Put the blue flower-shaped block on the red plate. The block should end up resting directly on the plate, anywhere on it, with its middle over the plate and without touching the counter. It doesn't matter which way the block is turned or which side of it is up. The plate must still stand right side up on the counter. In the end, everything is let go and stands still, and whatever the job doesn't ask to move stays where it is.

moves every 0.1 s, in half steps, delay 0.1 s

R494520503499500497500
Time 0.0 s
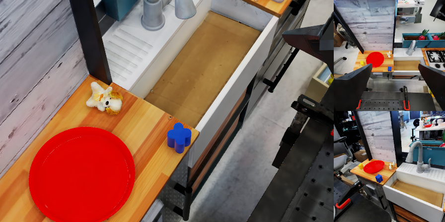C562 R530602332436565541554500584086

R487542506498502496500
R478574510495504493500
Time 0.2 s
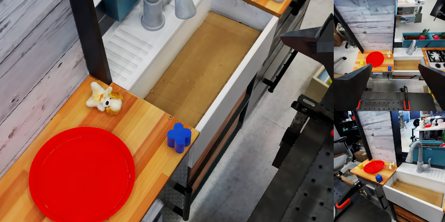C562 R529605332437566541554500584086

R471594513493504491500
R463616515491504488492
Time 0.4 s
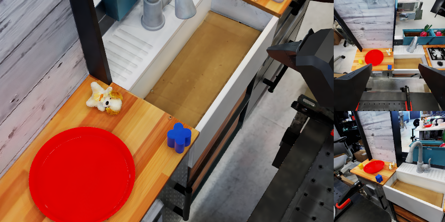C562 R527613333439568540555500583086

R460630516489504484492
R459636518488506481486
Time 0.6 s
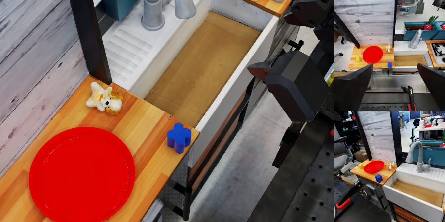C562 R523625334443572539556500583077

R459634518485508482494
R459634518486508480483
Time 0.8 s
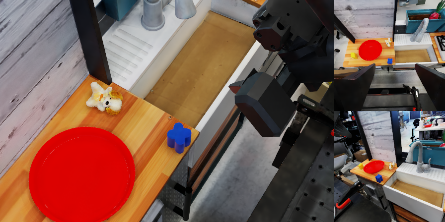C562 R519639336449578537558500581066

R459634518486506480500
R459636518487506483485
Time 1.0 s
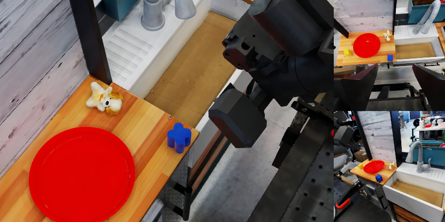C562 R516652337455583534560500580056

R458634517489506484500
R460622516493506489493
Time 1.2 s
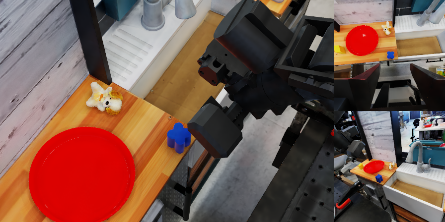C562 R512666339461587531562500579048

R463610515493504491505
R470590515496502495500
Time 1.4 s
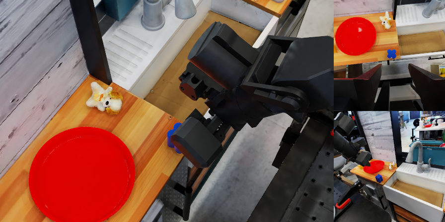C562 R509678340466589529563499578048

R475576511
R482550508
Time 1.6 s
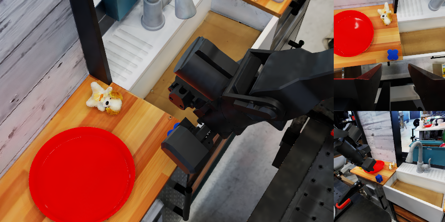C562 R506687341468590528564499577047

R487534506
R494516503
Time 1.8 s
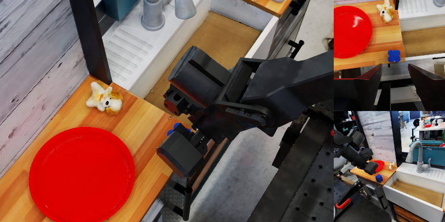C562 R505692342468590528564499577047

R497504501
hold
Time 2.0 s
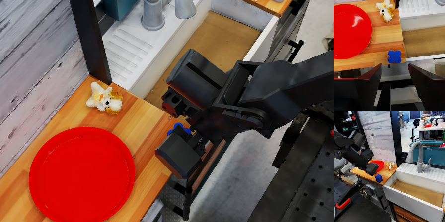C562 R504694342468590528564499577047

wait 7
R500514504
R499528506
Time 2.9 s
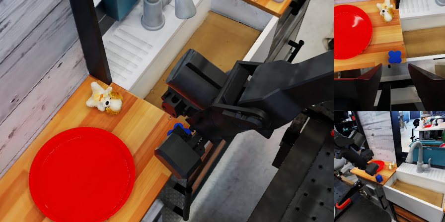C562 R504694342467590528564499577047

R493540512
R488546516
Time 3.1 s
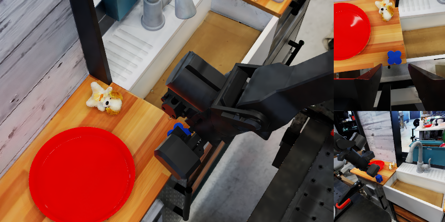C562 R504697343468590528564499577047

R485546517
R485542514
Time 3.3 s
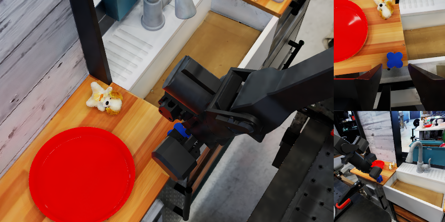C562 R503702344468590528564499577047

R487534511
R488524509
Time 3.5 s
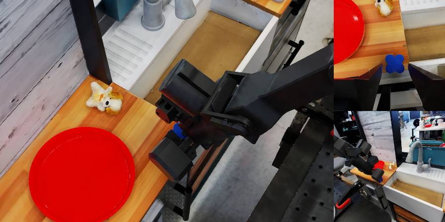C562 R502706346468590528564499577047

R494516506
R498510503
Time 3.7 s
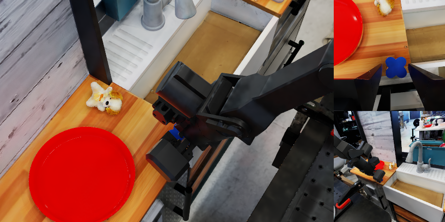C562 R501708346468590528564499577047

R499504502500500500460
R499502502500500500460
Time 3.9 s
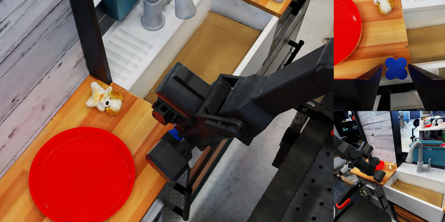C562 R500709346468590528564499577041

R499502502500500500467
R499502502500500500469
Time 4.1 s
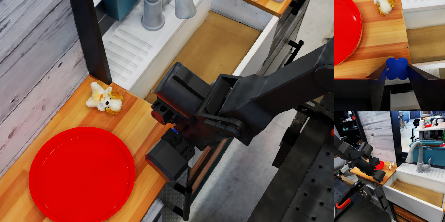C562 R500709347468590528564499577031

R502502501498500499469
R502502501498500499469
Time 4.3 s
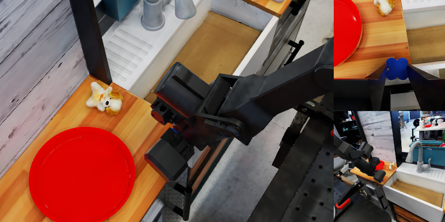C562 R500709347467590528564499577031

hold
hold
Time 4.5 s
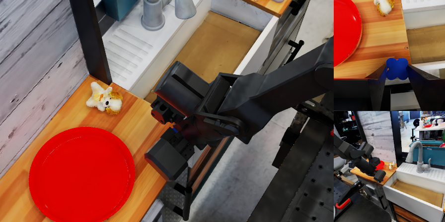C562 R500709347468590528564499577031

hold
R495480497
R491462495
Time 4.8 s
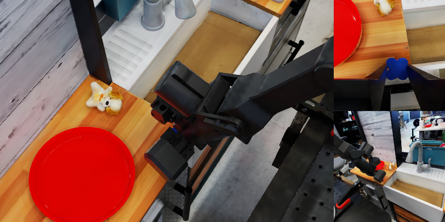C562 R500709347468591528564499577031

R466452487
R442454480
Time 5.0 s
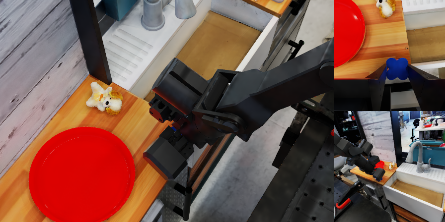C562 R499705346468591527564499577031

R414464466502496501490
R397474458502490501490
